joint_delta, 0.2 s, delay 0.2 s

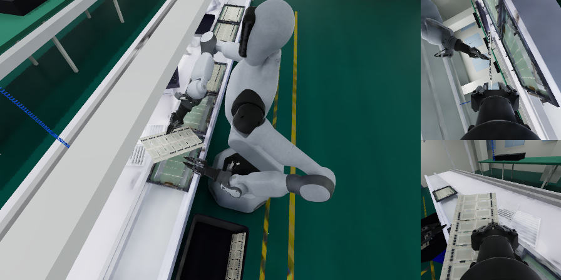R joints 14 60 -66 121 105 -20 44, 407 151 145, 47 60 -65, 73 -67 -10, 7. L joints 136 -65 -46 -122 83 8 -45, 256 295 151, 98 -20 4, 11 35 -93, 37. Camera 22 701 1052, 13 -52 -84, -97 -24 0

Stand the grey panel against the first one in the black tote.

R501500505501501503502493 L498500501495501500500501
